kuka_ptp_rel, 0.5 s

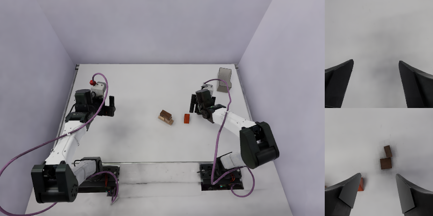R joints 20 81 42 -10 20 21, 334 -232 84, 70 -11 -71, -15 -99 0, 72. L joints 1 60 40 -19 12 6, 306 277 154, 76 -20 -61, -22 -97 5, 91. Camera -177 15 940, 51 -4 -86, -2 -100 3

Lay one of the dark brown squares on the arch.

R: PTP_REL {A1 -6.54, A2 5.12, A3 -3.17, A4 6.20, A5 -4.96, A6 -6.83}
R: GRIP(71.7)
